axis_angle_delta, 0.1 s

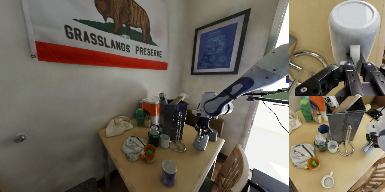R 476 -175 124, 2 3 -100, -100 3 -2, 14. Camera 255 565 571, 77 -60 -21, -61 -79 2

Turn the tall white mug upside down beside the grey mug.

position: 0.0 0.0 0.0; rotation: -0.32 0.32 0.89 0.5; gripper: 0.0
